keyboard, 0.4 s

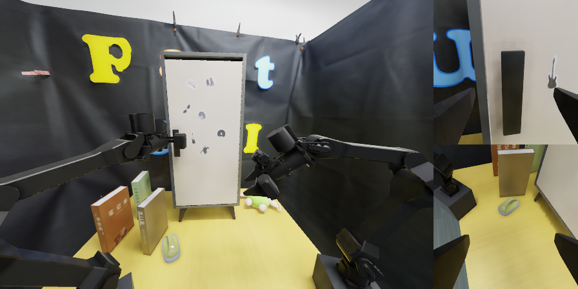R 107 234 397, -75 63 20, 26 0 97, 85. L -209 98 569, 10 2 100, 100 1 -10, 78. Camera 656, 0 22 98, 100 0 0

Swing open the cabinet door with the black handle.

L> d3 f3 w21 q1 x16
